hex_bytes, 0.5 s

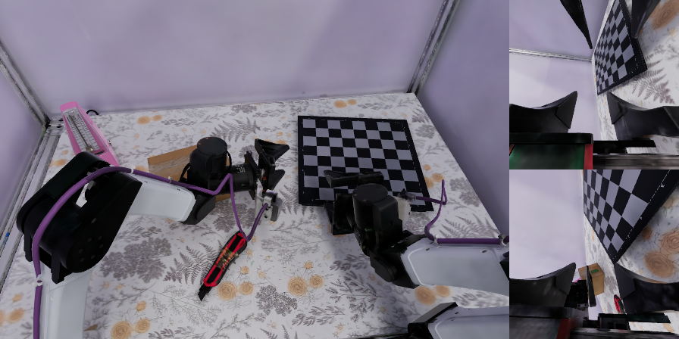R 162 622 452, -4 40 92, 10 91 -39, 83. L 55 590 507, 95 16 28, -8 96 -26, 62. Camera 718, -1 77 64, 100 1 0

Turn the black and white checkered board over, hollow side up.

89682E7CA7248C393F0007FF8037FE8037FD7F141F
